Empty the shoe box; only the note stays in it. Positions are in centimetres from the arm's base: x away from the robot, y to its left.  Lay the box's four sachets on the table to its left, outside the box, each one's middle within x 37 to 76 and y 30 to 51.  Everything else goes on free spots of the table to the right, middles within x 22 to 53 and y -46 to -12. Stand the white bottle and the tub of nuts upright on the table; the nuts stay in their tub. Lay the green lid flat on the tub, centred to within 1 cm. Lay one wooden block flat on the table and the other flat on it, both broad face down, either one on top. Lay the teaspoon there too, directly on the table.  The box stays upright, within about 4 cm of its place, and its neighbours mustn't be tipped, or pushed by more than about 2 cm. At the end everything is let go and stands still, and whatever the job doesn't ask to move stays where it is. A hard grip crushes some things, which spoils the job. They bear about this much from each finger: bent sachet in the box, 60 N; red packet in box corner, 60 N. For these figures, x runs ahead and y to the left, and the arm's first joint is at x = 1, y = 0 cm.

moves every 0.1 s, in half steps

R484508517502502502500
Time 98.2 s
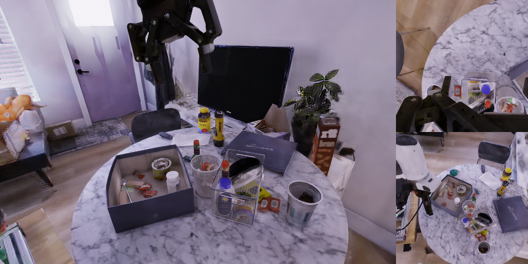C527 R493519330521596484413526542088e378456275

R471518535502504502500
R455526556504506504500
R441532569505510507500
R437534575507510507500
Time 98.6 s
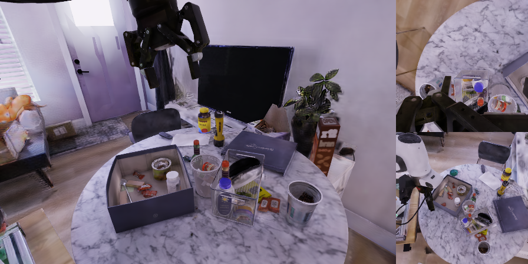C527 R487522336518597484413524543088e377456275

R437536575507512507500
R437536573507512507500
R439536573507512507500
R439536575508512505500
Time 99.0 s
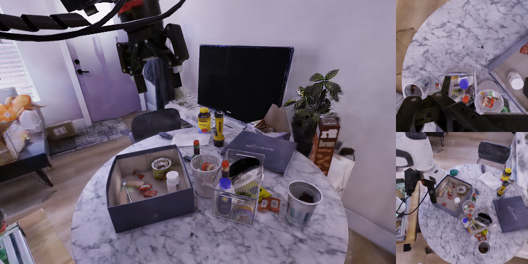C527 R478527346514598486414519547088e378456276

R441536577508512505500
R441536577508512505500
R441536577508512505500
R443536577510512505500
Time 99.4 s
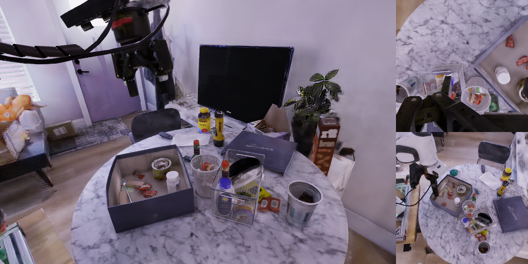C527 R469532357511599488416516552088e379455278

R443536577510512505500
R441536577510512505500
R441536577508512505500
R441536577507512507500
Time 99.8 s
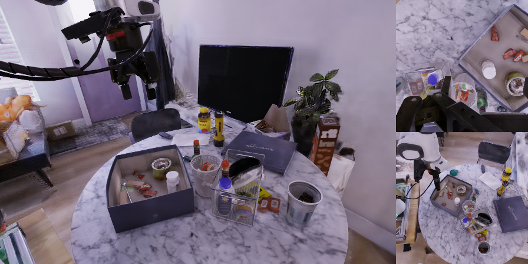C527 R461538367508599490418512556088e380455280

R441536577507512507500
R441536577509512507500
R441536577510512505500
R441536577508512505500
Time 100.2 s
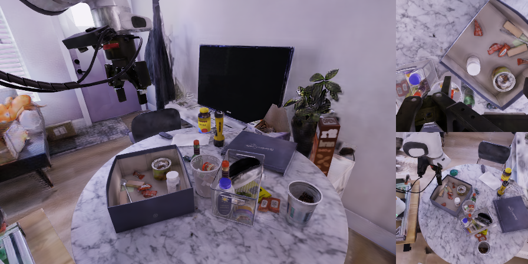C527 R452543377505600493420508559088e382454283

R439536577508512505500
R443534573508512505500
R448532566508512505500
R457526556508510505500
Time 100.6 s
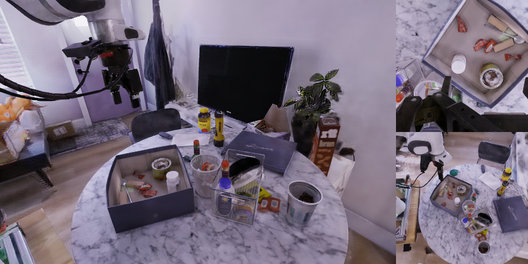C527 R444548387503600496422505563088e384453287

R470516539506508505500
R477512534506508505500
R479510532504506504500
R477508532504506502500
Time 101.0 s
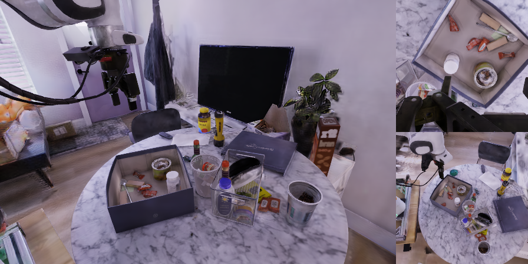C527 R441550390502600497423503564088e385453289

R477508532504506502500
R479506532504506502500
R481506530504506502500
R481504530504506502500
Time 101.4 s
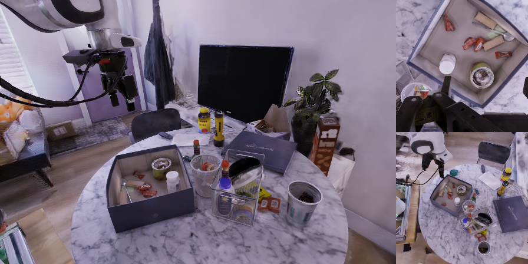C527 R439552393502600498424503565088e386453290

R483504529504506502500
R486502525504504502500
R488500523504504502500
R490498519
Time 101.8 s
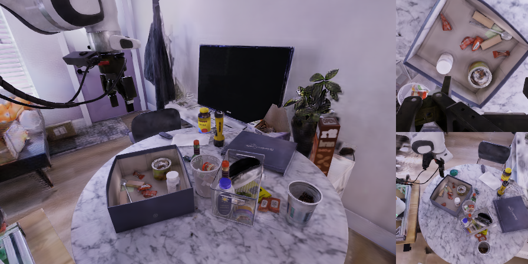C527 R438552394501600498424502565088e386453291

R492496517
R493496515
R493496515
R495496514
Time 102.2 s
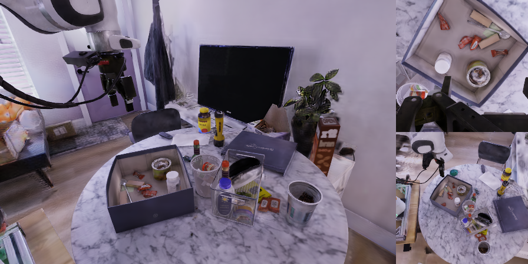C527 R437552395501600499425501566088e386453291

R495498510
R497500506
hold
hold
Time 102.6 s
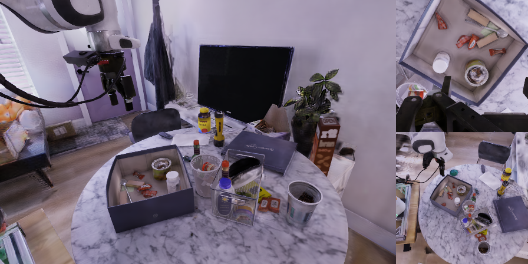C527 R437552396500600499426501567088e387453292

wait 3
R524506498500504500500
R548512498500508500500
R563538496500514500500
R571560494500518500500
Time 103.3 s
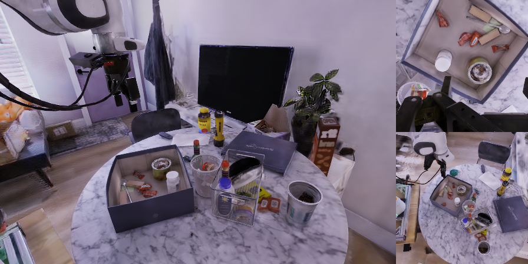C527 R441554397500600501429500570088e388453294

R567580494498522500500
R561590492496522500500
R557594489496524498500
R557594489496524498500
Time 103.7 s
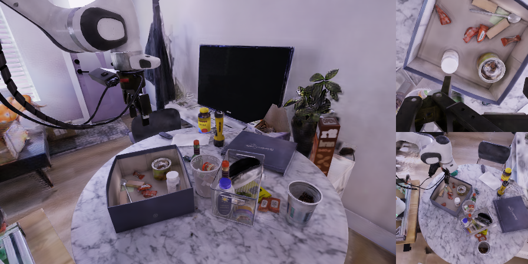C527 R449566397499600501438499578088e394453301

R557592487496526498500
R558592485496526498500
R558590485496526496500
R556592485498526496500
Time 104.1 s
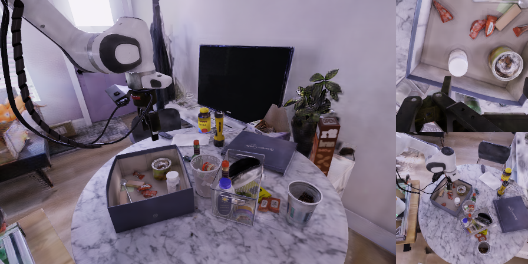C527 R456580397499600500449499586088e402454309

R553592487498526496500
R553592487496524498500
R551592487496522498500
R549586488496520498500
